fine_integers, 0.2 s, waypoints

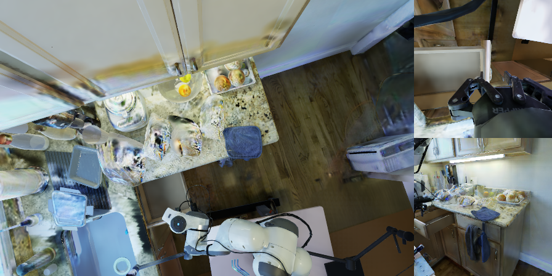R 245 442 7, -16 10 -98, -98 -9 15, 60. Camera 549 229 1424, 8 -2 -100, -21 -98 0
24481,44206,742,22717,-20984,-2897,6037

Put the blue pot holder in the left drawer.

28096,39289,4124,22767,-20887,-2459,5984
